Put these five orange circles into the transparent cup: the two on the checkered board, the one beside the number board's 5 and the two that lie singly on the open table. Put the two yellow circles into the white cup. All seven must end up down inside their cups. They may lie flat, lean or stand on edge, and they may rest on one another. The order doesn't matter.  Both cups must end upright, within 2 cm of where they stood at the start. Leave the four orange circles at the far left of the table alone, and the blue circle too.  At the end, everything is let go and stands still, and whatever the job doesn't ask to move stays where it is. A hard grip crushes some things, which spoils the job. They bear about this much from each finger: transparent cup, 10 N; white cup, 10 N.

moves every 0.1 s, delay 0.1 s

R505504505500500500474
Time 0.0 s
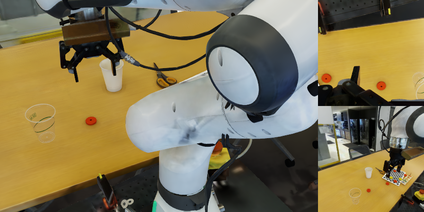C538 R457629439502600499404501472088e533550348

R510509510500500500474
R521519521500500500477
R530527533501499500486
R542537545501499500495
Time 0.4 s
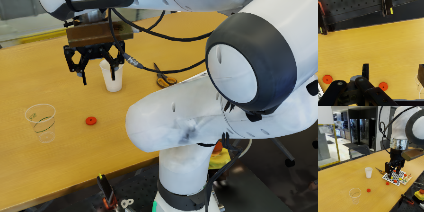C538 R459632442501600499404501473064e532549348

R549544551
R553549554
R554551555
R553553555
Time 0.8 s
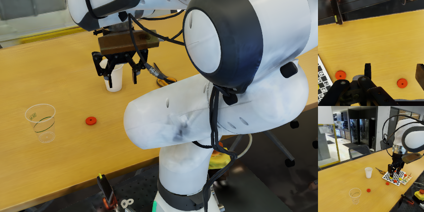C538 R473644455500600500404500473061e527545353

R553554555
R552555555
R553557556499498499500
R552558556499498499500
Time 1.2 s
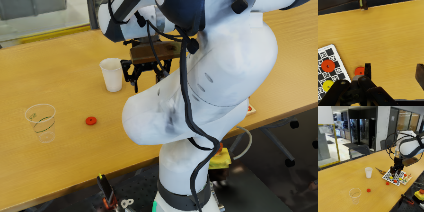C538 R488659470499600501404500473061e519537368

R553558558498497499500
R552560559498497498500
R552563560498498498500
R547563555498498498500
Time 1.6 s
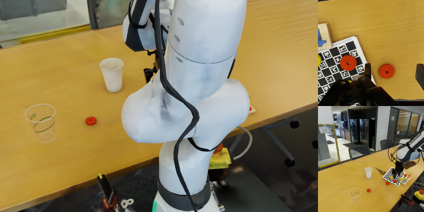C538 R503675484498600501404499472061e513533394

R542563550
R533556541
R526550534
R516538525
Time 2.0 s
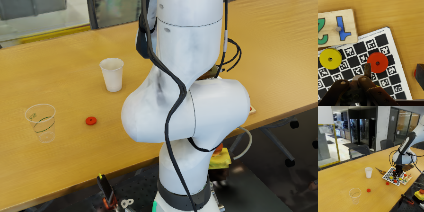C538 R515692495499600500404499472061e508537420

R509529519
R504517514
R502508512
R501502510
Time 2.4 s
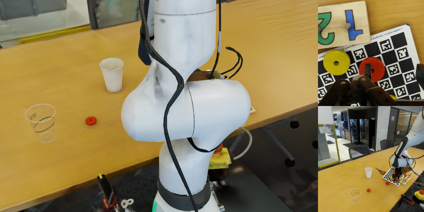C538 R518700498501600498404500471061e506542432

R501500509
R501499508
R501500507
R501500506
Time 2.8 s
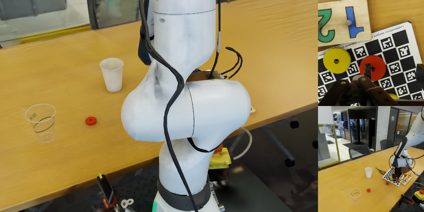C538 R518701499500600499404500471061e506543432

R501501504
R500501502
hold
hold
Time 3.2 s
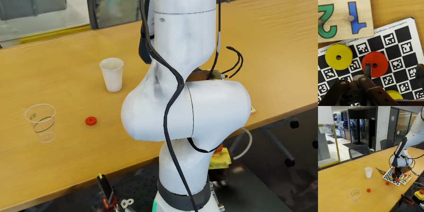C538 R518701500500600500404500471061e507543433

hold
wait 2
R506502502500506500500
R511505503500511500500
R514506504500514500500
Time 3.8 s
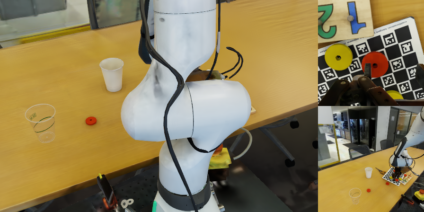C538 R518701500499600500404499473061e507544433

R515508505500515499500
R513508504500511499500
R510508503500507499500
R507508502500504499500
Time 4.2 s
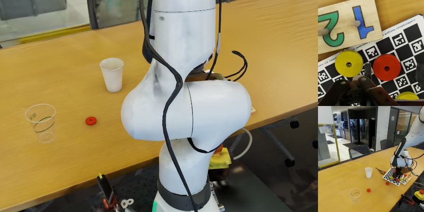C538 R522703501499600500401499483061e507545436

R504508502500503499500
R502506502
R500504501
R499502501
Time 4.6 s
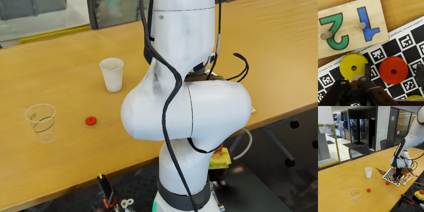C538 R524705502500600500401500485061e507546438

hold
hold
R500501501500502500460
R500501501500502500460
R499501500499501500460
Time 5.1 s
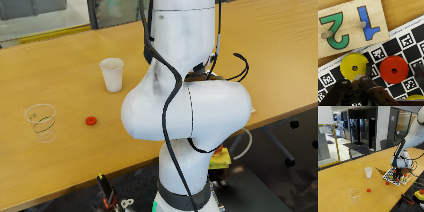C538 R524704502500600501401500486054e507546438

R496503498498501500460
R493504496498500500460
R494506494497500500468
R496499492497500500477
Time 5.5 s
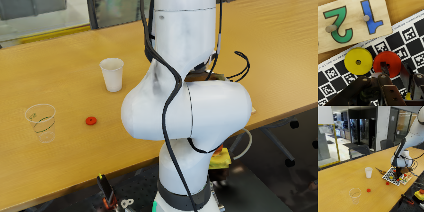C538 R524703504500600502401500486018e508546437

R497491492497500500487
R485480488497500500500
R473468485
R450458480498497500500
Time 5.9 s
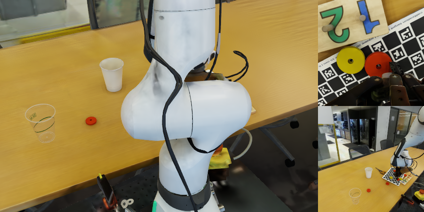C538 R523702504500600502401500486000e507545436

R433453472498494500500
R421453465498490501500
R417456460498487500500
R417461459498483500500
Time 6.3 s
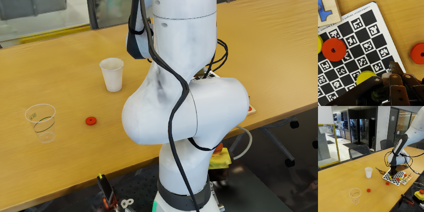C538 R503692502500600501402500479000e504539425

R418465459499481500500
R420468461499478499500
R422471462499477499500
R422473463499476498500
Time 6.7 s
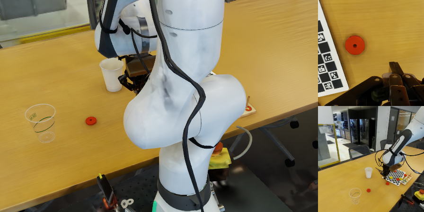C538 R475683494498600501409499460000e502536414

R423475465499476498500
R422477468499477497500
R422479471499478497500
R421482473499480497500
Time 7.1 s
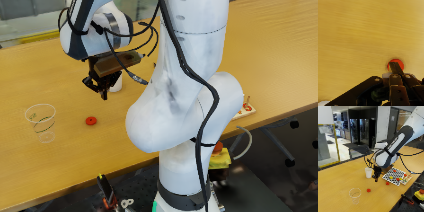C538 R448677485497600501422498438000e499535409

R421486475499482496500
R424493478499485496500
R427499481499488496500
R440506486499493495500
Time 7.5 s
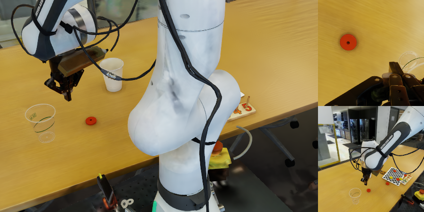C538 R422672476496600501435498424000e493536409

R451511490499496495500
R469515495500498495500
R483516499500499495500
R495512502501500495500
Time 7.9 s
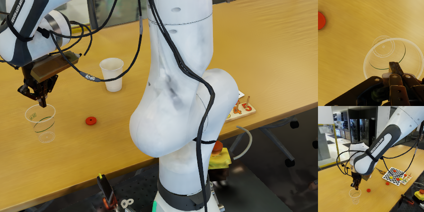C538 R406674472496600499439497421000e485539414

R501506503501500496500
R503501503502500497500
R504498503502500497500
R504497503502500497500
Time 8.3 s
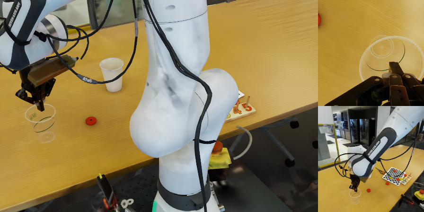C538 R404677472497600498438497421000e482541417

R504497502502500497500
R504498501501500497500
R504498500
R504498500
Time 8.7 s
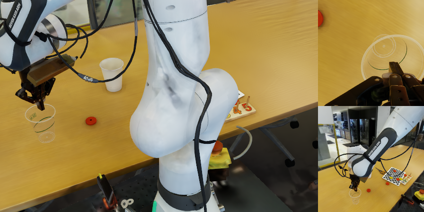C538 R405677473499600500438499421000e482541417

R503498500
R502499500
hold
hold
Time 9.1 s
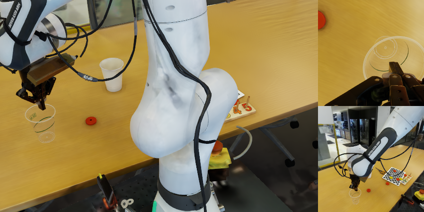C538 R405677473500600500438500421000e482541416

hold
hold
R508498501500500500540
R516497504500499500540
R536498509500499500540
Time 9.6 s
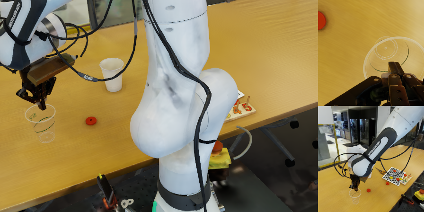C538 R406677473501600500438500421006e483540416

R553500512500498501540
R574503516500497501540
R586505518500496502533
R591507518501495503525
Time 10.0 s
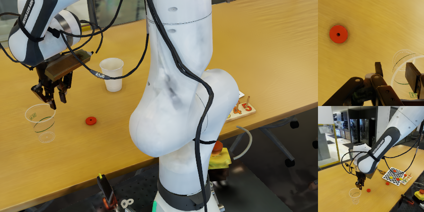C538 R420677478503600499439501421041e487539415

R591508517501495504516
R589509515501494504508
R588509515501494505500
R586510516501494505500
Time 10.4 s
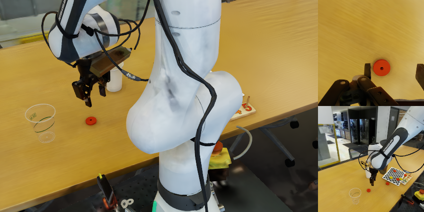C538 R449680485504600499442501419062e495536414

R586511517501494504500
R585512518502493504500
R584513518502493504500
R583515519502493504500
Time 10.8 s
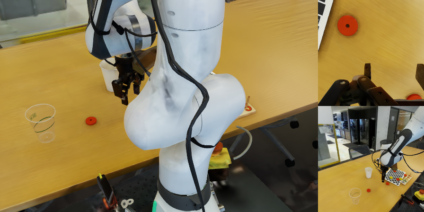C538 R476684492503600498446500416062e502536414

R583517520502494503500
R583520522502494503500
R584523524502495502500
R579525526502496502500
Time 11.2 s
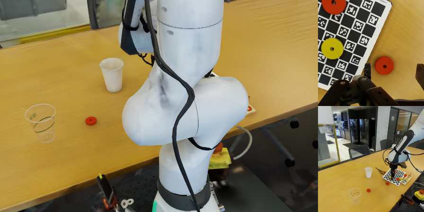C538 R502687496501600498451499413062e506536418

R574526527502496501500
R561526525502497501500
R550526522502497500500
R534524518503498500500
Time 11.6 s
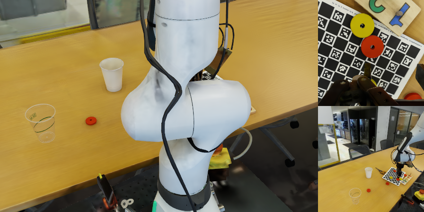C538 R524692501500600498453498412062e509540426

R523523515503499500500
R512518511503499501500
R506513509
R504508507503499501500
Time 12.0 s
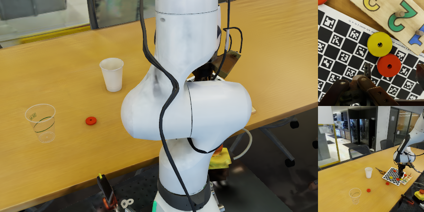C538 R531696503501600497454498411062e510543432

R503506507503499501500
R503505506503499501500
R503505504
R503504502
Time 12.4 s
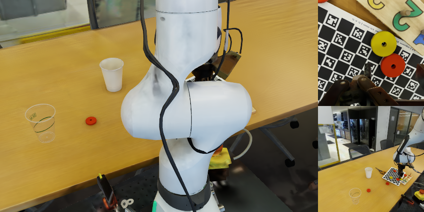C538 R531697505500600499454499411062e510544433

R501502501
hold
hold
hold
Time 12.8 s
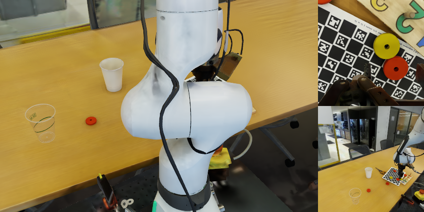C538 R532698505500600500455500411062e511544434

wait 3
R496505499500498500500
R493511497500495500500
R491515497500494500500
R492518496500495500500
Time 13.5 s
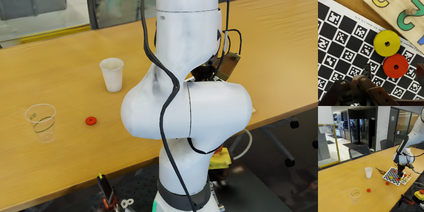C538 R530699505500600500457500410062e511545435

R495518495500497499500
R498516496
R499511496
R500506497
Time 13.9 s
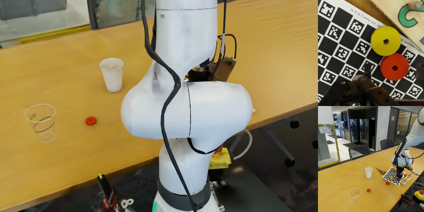C538 R528704505500600500460500408062e510547438

R501503498
hold
hold
hold
hold
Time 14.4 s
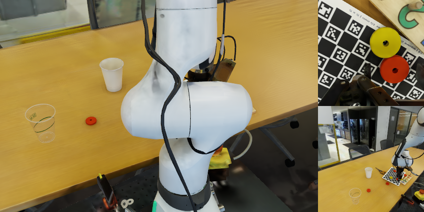C538 R528705505500600500460500408062e510547439

hold
hold
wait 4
R499499499500500500460
R499499499500500500460
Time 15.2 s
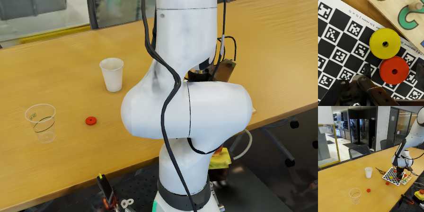C538 R529705504500600500460500408061e510547440

R499499500500500500460
R500499500500500500460
R500499500500500500460
R500498500500500500463
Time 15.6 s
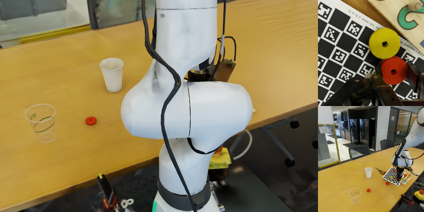C538 R528705504500600500460500408037e510547439

R500491500500500500463
R499484500500500500463
R489473497
R478465492
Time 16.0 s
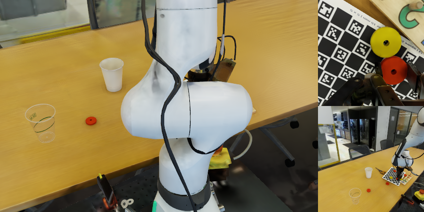C538 R528704505500600501460501408037e510547438

R457459483
R440456477498502500490
R427458472498503500490
R422460469498505500490
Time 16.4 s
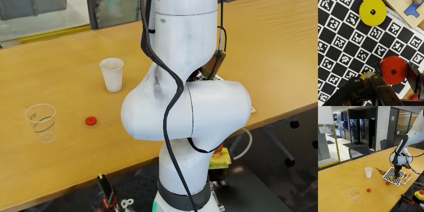C538 R516695504500600502461502408037e507541429

R422464467498506500490
R422467467498507500490
R423470468498508499490
R424473469498508498490
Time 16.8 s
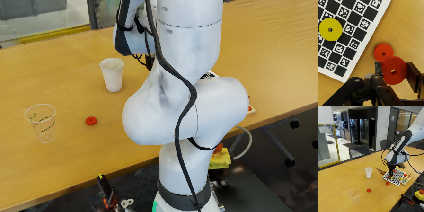C538 R490685497498600501457500410037e504536417

R424475470498509498490
R424477472499509498490
R424479473499509497490
R424480475499509497490
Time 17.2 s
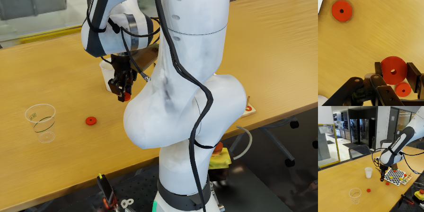C538 R465679489497600501450500413037e502534409

R423481478499509497490
R422483480498508497490
R422486481498508496490
R421491482498507496490
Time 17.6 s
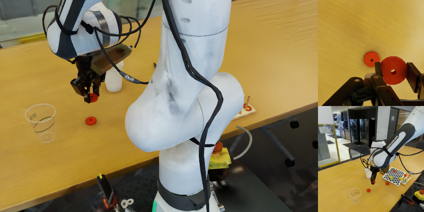C538 R440673480496600501444499417037e498534407

R424498485499506496490
R428503487499505496490
R440510491498504495490
R450514494498503495490
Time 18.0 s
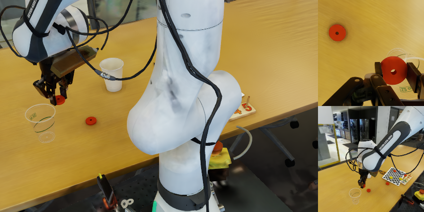C538 R416671473496600501441498419037e492536409

R466517500499503495490
R479518503499503495490
R490514505500502496490
R495509506500502496490
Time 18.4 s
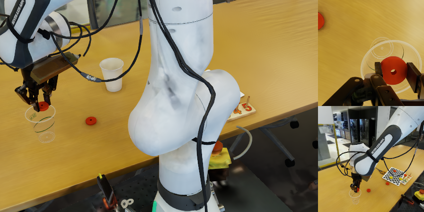C538 R406675471497600499440498420037e485539414

R497504506501502497490
R498501506501502497490
R498501506502501497490
R498501506501501497490
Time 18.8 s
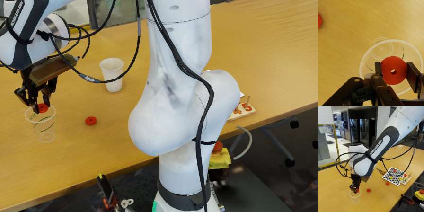C538 R405676471497600499440498420037e484540416

R499502504501501497490
R500502502
hold
hold
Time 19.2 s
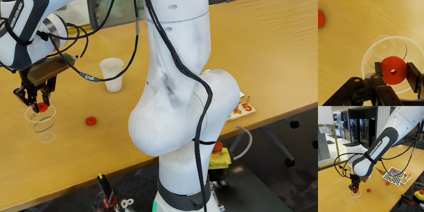C538 R405677472499600500439500421037e483540417

hold
hold
hold
hold
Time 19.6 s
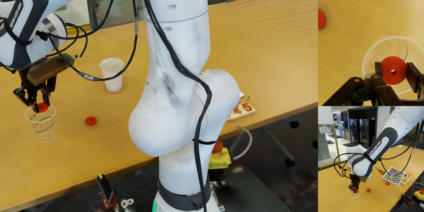C538 R405677473500600500439500421037e483541417

R497503499
R493508498
R493515498
R494521499
R495525501
R495527503
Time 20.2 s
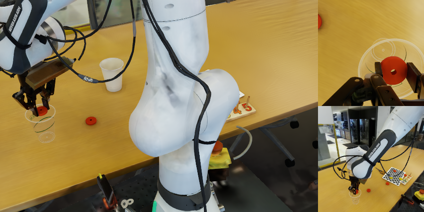C538 R404680471502600499439501421037e481542418

R495525504
R495522503
R494515503
R494509503
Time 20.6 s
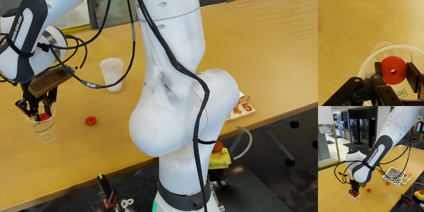C538 R405687471502600499439501421037e478544422

R494504503
R495501503
R495501502501500502514
R496501502
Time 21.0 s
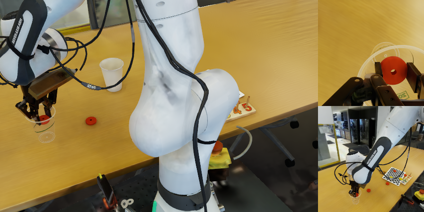C538 R404688472502600499439500421037e477545423

R497502501
R498502501501500502496
R499502500500500501491
R501501499500500500490
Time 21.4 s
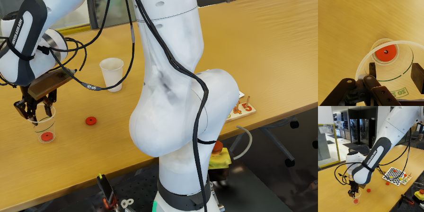C538 R403688472500600500439500421046e477545423

hold
hold
hold
hold
